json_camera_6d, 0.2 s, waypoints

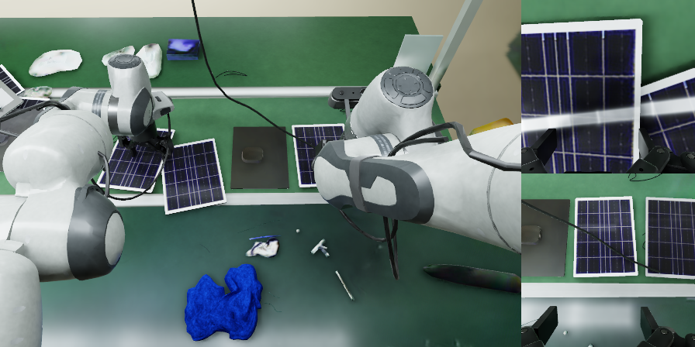R 191 -32 823, 0 23 97, 100 -1 0, 88. L -326 -48 1080, -8 56 82, 98 17 -2, 88. Camera 877, 0 -57 -82
{"right": {"position": [0.191, -0.032, 0.823], "rotation": [-0.010, -0.973, 0.230, 1.000, -0.011, -0.002], "gripper": 0.088}, "left": {"position": [-0.326, -0.048, 1.080], "rotation": [0.154, -0.810, 0.565, 0.985, 0.171, -0.023], "gripper": 0.088}}

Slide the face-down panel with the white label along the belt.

{"right": {"position": [0.191, -0.032, 0.823], "rotation": [-0.011, -0.973, 0.230, 1.000, -0.011, -0.002], "gripper": 0.088}, "left": {"position": [-0.333, -0.051, 1.085], "rotation": [0.112, -0.813, 0.571, 0.990, 0.142, 0.009], "gripper": 0.088}}
